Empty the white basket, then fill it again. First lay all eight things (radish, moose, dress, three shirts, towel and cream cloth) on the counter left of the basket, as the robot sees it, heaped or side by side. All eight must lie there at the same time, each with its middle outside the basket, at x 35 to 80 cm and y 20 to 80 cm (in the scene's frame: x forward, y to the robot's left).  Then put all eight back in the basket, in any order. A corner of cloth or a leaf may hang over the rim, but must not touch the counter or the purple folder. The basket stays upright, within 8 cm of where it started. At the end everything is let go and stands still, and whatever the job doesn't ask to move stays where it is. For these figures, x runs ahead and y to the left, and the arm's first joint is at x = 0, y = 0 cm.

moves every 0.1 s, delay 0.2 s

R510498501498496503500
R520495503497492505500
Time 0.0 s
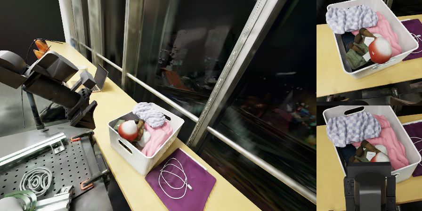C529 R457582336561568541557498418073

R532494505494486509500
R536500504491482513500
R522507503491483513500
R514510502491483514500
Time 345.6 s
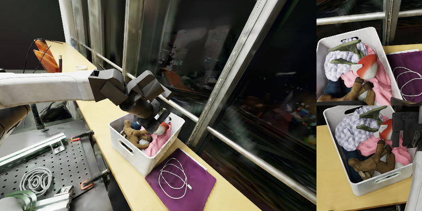C529 R512577340548562562572512432074

R460479473492488499500
R465479478494489499500
R473482487497492499500
R476485490498493499500
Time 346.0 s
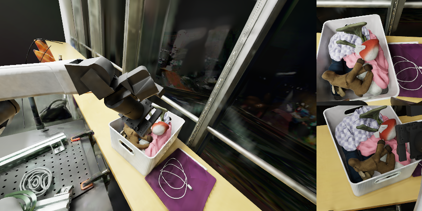C529 R503574330542569560578507438074

R477486491498494499500
R478485490499494499500
R480484490499495499500
R482483491500496499500
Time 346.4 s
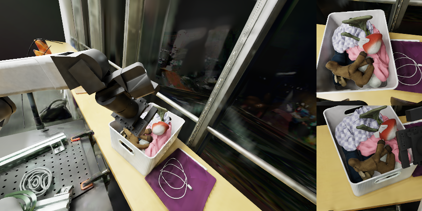C529 R499573327538571559582504442074

R483483493500496498500
R483485494500496498500
R482486494500496499500
R484486496501497499500
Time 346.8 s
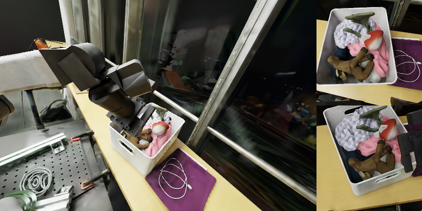C529 R496571324536573558583503445074

R486486498501497498500
R489485500502498498500
R490485500502498498500
R490485500502499498500
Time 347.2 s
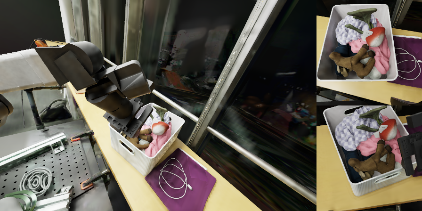C529 R495572322535574558584502446074

R491487501503499498500
R492490500
R494494500
R498500501
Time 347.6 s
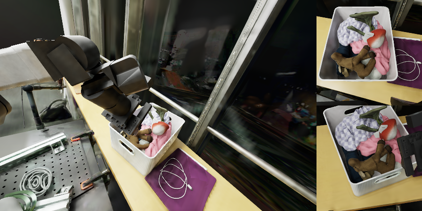C529 R493569323536573559585501447074

R500505501
R502506501
R503504501
R503503501
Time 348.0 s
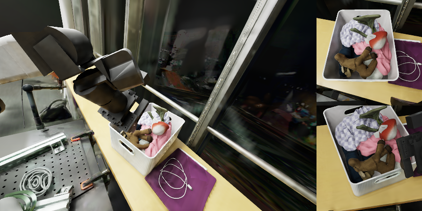C529 R491567322536572560585502447074

R503503500
R503503500
R503502500
R503502500
R502502500
R502502500
